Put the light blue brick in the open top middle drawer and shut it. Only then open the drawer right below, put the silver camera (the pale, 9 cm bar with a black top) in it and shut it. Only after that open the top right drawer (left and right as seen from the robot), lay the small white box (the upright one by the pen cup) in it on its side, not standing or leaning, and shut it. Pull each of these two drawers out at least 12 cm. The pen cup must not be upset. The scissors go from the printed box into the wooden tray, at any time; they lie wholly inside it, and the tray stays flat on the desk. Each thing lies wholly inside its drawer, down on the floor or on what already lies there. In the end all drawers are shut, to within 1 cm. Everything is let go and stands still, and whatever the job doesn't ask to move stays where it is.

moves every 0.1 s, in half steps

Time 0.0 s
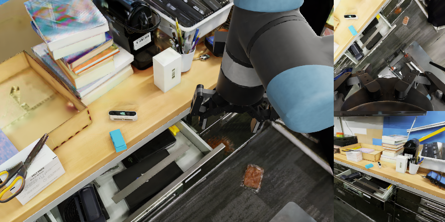C553 R525630336498600503600502493085

R488504501500502500483
R476508502500502500483
R440518503500504500484
R415526504498506500500
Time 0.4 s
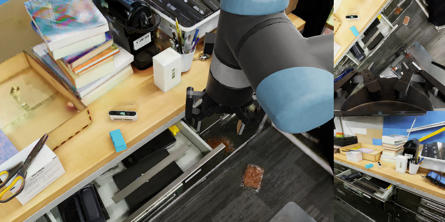C553 R519632336498600503600502492068

R379538505498510500500
R365544506498512498500
R351548507500512498500
R353546507498512498500
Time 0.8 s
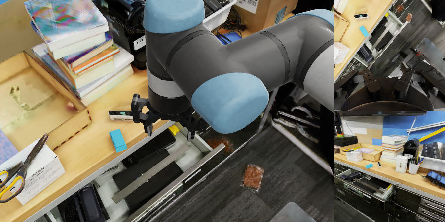C553 R494639338499600502599502484068

R351546507498512500500
R351546507498512500500
R351548507498512500500
R351548507498512500500
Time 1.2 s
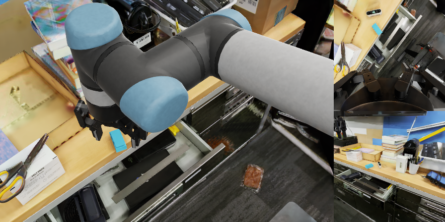C553 R467647340499600502597501477068

R351548507498512498500
R351550505498512498500
R351550505498512498500
R353550505498512500500
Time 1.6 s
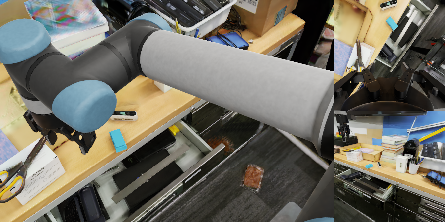C553 R441655341500600501595501469068

R351548505498512500500
R353548505498514500500
R369544504498512498500
R385540503498510498500
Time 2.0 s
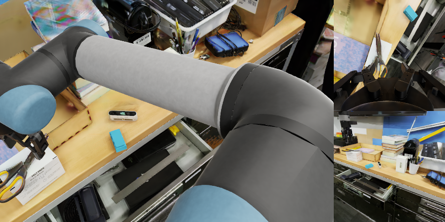C553 R415663343500600500592501462068

R422530500
R446522498500504500500
R480514495
R492508495
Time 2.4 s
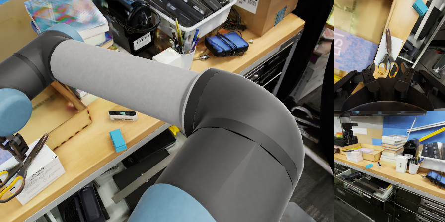C553 R406666344499600501592501460068

R500506496
R500504496
R500504496
R500504496
R500504496
R500504498
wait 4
R502514500
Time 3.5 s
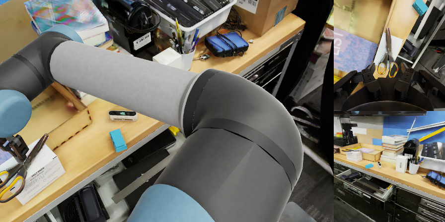C553 R406667343500600500592500460068

R502528502
R502560504
R502580506
R502582506
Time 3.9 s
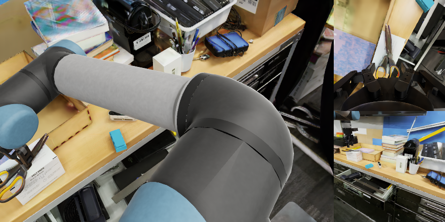C553 R406677343500600500592500460068

R501566508
R502544506
R504536506
R504520504498500500460
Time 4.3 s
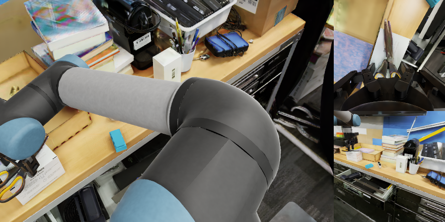C553 R406685344500600500592500460068

R502510506498500500460
R502500504500500500460
R502502504500502500460
R504504504500502498460
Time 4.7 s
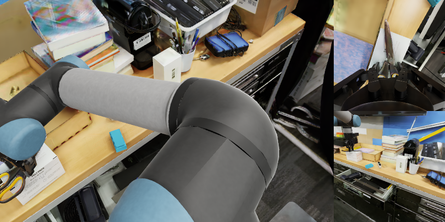C553 R406685344500600500592500460045

R504502504500500498460
R504502504500500500460
R504502502
R502502502
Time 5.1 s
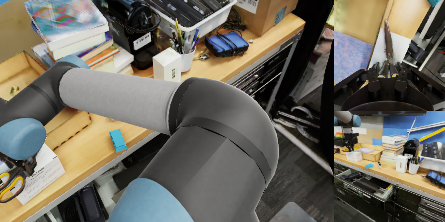C553 R406686344500600500592500460045

R502502502
R502502502
R504502502
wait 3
R502490502
R502476502
R501460514500494498490
R498450526500488500490
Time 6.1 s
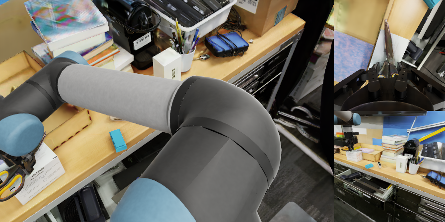C553 R406682345501600500592499462045

R494460560500472500490
R490480583500458502490
R485494619500438502490
R484498637500430502490
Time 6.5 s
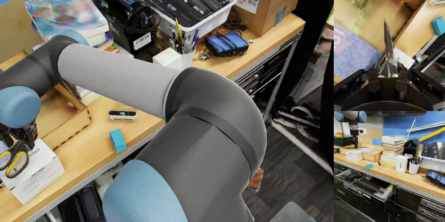C553 R404679360500600499599500490045

R483502653500422500490
R481502653502422500490
R483502643502426500490
R484502633500432502490
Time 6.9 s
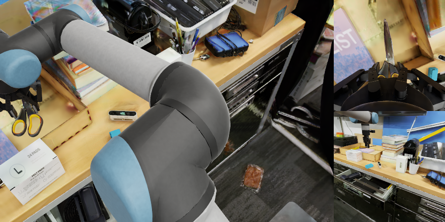C553 R401679386501600500593500537045

R491504600500450500490
R492506576500462500490
R499516538500482500490
R500524522500492500490
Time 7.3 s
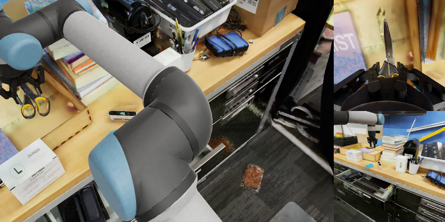C553 R399682398501600499583500556045

R504518506
R501504508
R502498504
R502498504
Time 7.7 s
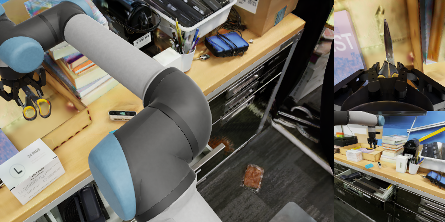C553 R399684398501600499583500556045

R502498504
R500496504
R500496504
hold
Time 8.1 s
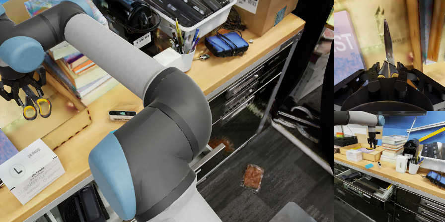C553 R399683398501600500583500556045

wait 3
R500512500
R500522500
R502548500
R500570502
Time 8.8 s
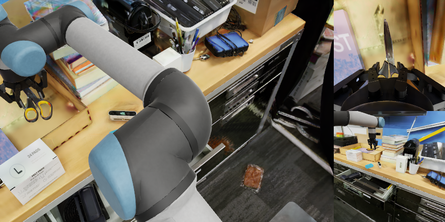C553 R399688398500600500583500556045

R500588500
R500590500
R502574498
R502556500
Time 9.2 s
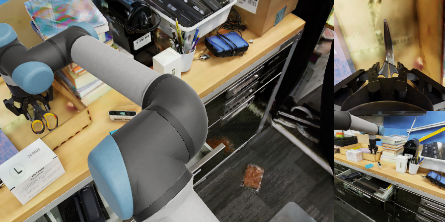C553 R399702399500600500583500556045

R500538500
R500532500
R500520498500498500523
R502510498500498500523
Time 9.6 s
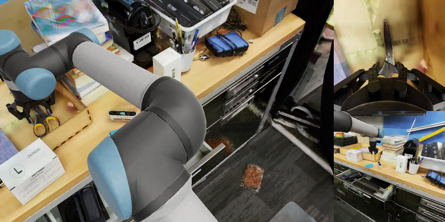C553 R399706399500600500583500556048

R502504498500500500523
R500500498500500500517
R500498498500500500505
hold
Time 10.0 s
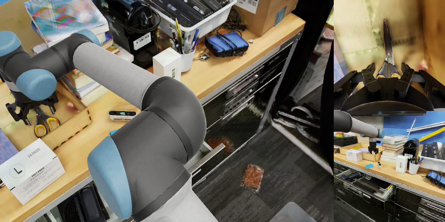C553 R399707399501600500583500556068

hold
hold
R498486500
R498474500
R498442500
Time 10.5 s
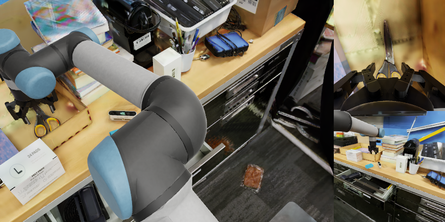C553 R399704399501600500583500556068

R500418500
R500390500
R502380498
R517394487500500502492
